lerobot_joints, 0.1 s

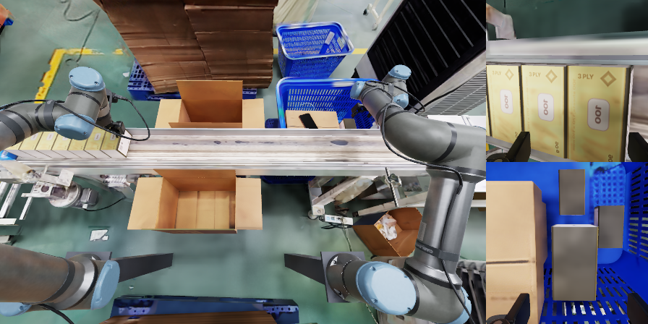R joints -102 -155 -53 -63 91 -12, 782 -774 -109, 0 0 -100, 0 -100 0, 88. L joints -89 -103 -111 -57 115 0, 521 463 123, 0 40 -91, 0 -91 -40, 87. Camera 102 -91 816, 39 -1 -92, 0 -100 1
{"right_j1.pos": -101.9, "right_j2.pos": -155.3, "right_j3.pos": -52.8, "right_j4.pos": -63.4, "right_j5.pos": 90.7, "right_j6.pos": -12.0, "right_grip.pos": 100, "left_j1.pos": -89.0, "left_j2.pos": -102.9, "left_j3.pos": -110.7, "left_j4.pos": -57.4, "left_j5.pos": 114.8, "left_j6.pos": 0.4, "left_grip.pos": 99}

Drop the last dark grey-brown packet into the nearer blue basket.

{"right_j1.pos": -101.9, "right_j2.pos": -155.1, "right_j3.pos": -52.9, "right_j4.pos": -63.5, "right_j5.pos": 90.7, "right_j6.pos": -11.8, "right_grip.pos": 99, "left_j1.pos": -89.1, "left_j2.pos": -101.6, "left_j3.pos": -110.5, "left_j4.pos": -59.0, "left_j5.pos": 114.8, "left_j6.pos": 0.2, "left_grip.pos": 100}
